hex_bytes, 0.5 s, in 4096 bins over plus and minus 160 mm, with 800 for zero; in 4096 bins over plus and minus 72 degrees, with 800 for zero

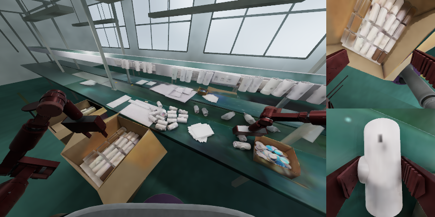R 627 621 455, 26 89 37, 95 -17 -26, 49. L -399 467 340, 3 99 12, 100 -3 2, 92. Base. Camera 648, 0 61 79, 100 0 0

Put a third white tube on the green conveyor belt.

A925FB69F85D893809A81800800800800800800000800800800
